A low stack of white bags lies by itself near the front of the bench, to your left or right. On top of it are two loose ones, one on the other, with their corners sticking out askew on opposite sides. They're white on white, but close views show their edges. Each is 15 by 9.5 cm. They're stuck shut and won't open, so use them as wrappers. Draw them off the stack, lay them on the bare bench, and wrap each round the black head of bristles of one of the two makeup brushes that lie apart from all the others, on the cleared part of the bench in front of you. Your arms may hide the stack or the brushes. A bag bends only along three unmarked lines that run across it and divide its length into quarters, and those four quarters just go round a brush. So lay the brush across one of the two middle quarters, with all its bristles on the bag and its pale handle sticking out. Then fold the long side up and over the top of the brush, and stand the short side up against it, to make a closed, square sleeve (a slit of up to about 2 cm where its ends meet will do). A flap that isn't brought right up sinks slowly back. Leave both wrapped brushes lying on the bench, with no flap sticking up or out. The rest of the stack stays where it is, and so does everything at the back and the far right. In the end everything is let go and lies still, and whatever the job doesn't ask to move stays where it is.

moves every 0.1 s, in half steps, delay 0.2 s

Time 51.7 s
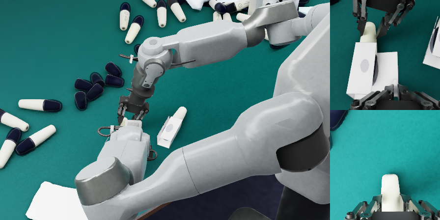C547 R467816522465594500594535498030e581730539 L479817497499581559600504497008e474706381

L494476503501500521492
L497482503502500520492
L494482503501502527492e496492513
L507488502501502518492e494490514
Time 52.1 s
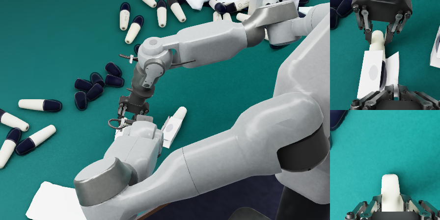C547 R467816522465594500594535498030e581730539 L475812497482579559597523499009e473705381

L507492502500502517492
L499494501500502520492
L501496501500504517492
L508500500501502510492
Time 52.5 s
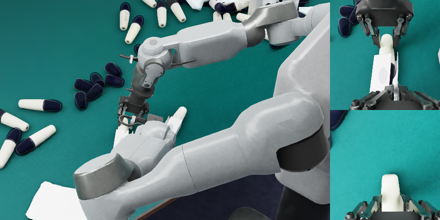C547 R467816522465594500594535498030e581730539 L472809497469575559592539499009e473704383

L507500502501502507492
L507500502500502508492e494488523
L501500501500502508492e492486527
L501500501500502508492
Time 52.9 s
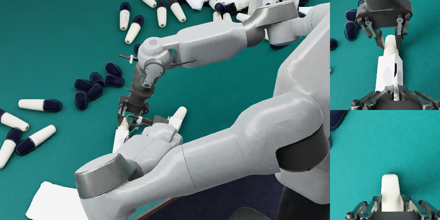C547 R467816522465594500594535498030e581730539 L471809497463571559588547499009e473705384

hold
L504500501
L504500501
L504500501
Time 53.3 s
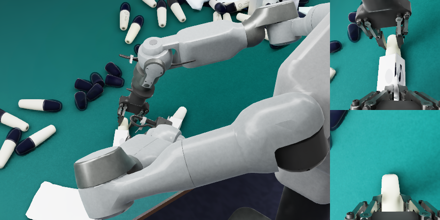C547 R467816522465594500594535498030e581730539 L471809497461570560587550498009e472704387

L504500501
L504500501
L504500501
L504500501
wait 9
R499498501 L501498499500500500514
R499496501 L503496500500500500506
R499496501501500499514 L504494499500500500507
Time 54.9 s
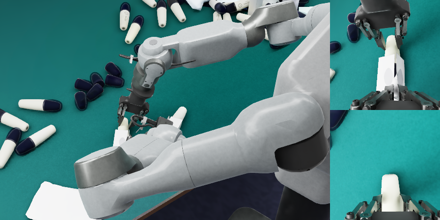C547 R467816522465594500594535498030e581730539 L472808498461570560587550498010e472703387

R499496501501500499512 L501494499e494484511
R497496500500500500516 L499496499e493484513
R491492503500502503508 L497500497
R491492503500502503505 L497502494
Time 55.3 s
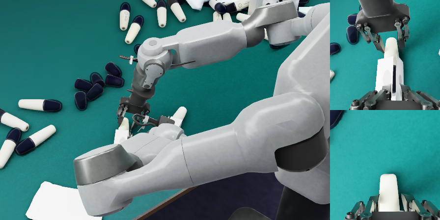C547 R468817522467594500594533498042e580730539 L473807498461570560587550498016e472702388

R491492503 L497502494
R494494503 L496502496
R496496501 L496502496
R501480501 L500486492
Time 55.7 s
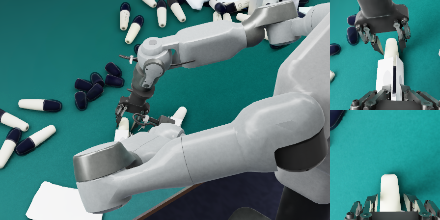C547 R467816522466594500594534498046e581730539 L473807498461570560587550498016e471701388

R507464502 L503472489
R514436503 L513452485
R520418503 L517436481
R518404505501500501540 L519422479500500500540e494450470
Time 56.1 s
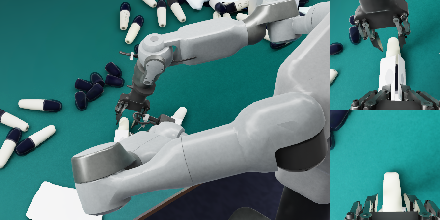C547 R469810522466594500594534497046e582728542 L473803495461570559587550498016e471698385

R521400505501500501540 L522416479501500501540e493444473
R518408505501500501533 L520426481501502501540
R515420505500500500514 L522440479501502499540
R508454503 L512466489501502499532
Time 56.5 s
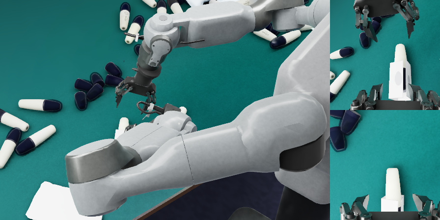C547 R473791522466594501594534498086e584723547 L476788490460570559586551498057e470690380

R501482504 L507488499500500500519e497484503
L501498501500500500506e496488510
R503502500 L503498503
R504502499
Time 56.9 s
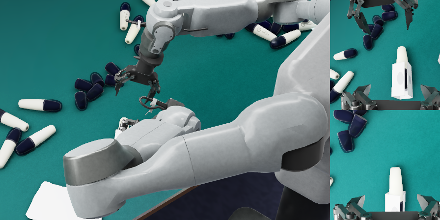C547 R474785522466594501594534498089e585720549 L478783489460570560586550498088e470687377

hold
hold
hold
hold
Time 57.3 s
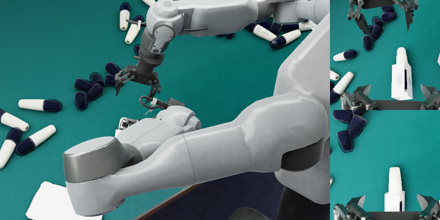C547 R474785522466594501594534498089e585720549 L478783489461570560586550498088e470686377

hold
hold
hold
hold
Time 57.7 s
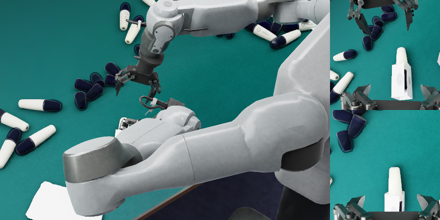C547 R474786522466594501594534497089e585720549 L478783489461570560586550498088e470686377

hold
hold
hold
hold
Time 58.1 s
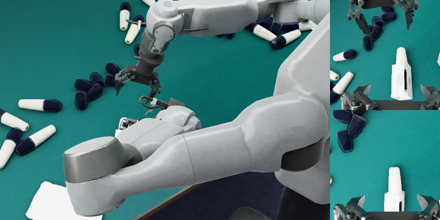C547 R474786522466594501594534498089e585720549 L478783489461570560586550498088e470686377

hold
hold
hold
hold
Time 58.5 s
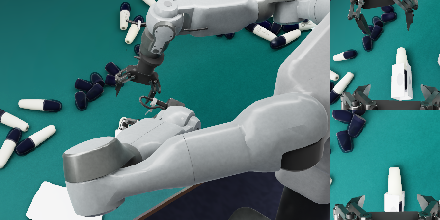C547 R474786522466594501594534498089e585720549 L478783489461570560586550498088e470686377

done
